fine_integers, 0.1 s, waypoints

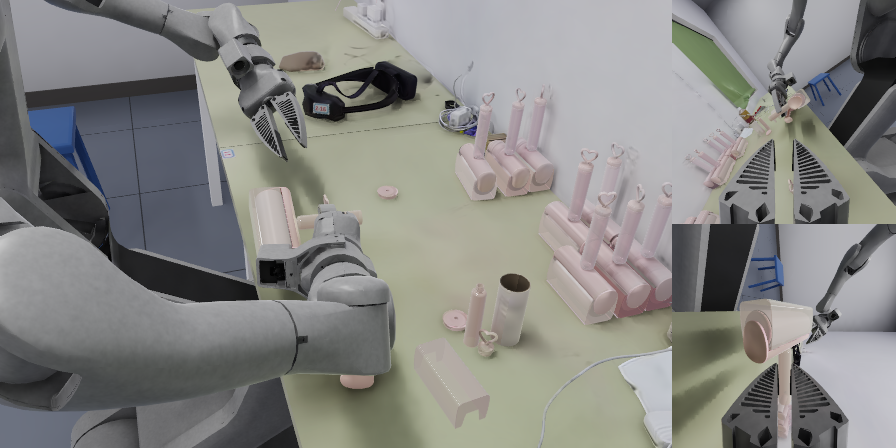R 398 -63 124, 22 93 -29, 7 28 96, 21. L 399 135 147, 9 -94 -32, -81 11 -57, 32. Camera 161 -839 677, 26 78 -57, 95 -31 0
39757,-6350,12409,2774,24040,17821,2057,39869,13511,14685,10925,-19404,14672,3175

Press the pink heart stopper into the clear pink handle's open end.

39449,-6021,12548,-2030,22456,16020,284,40399,13626,13475,11311,-19067,14473,3252
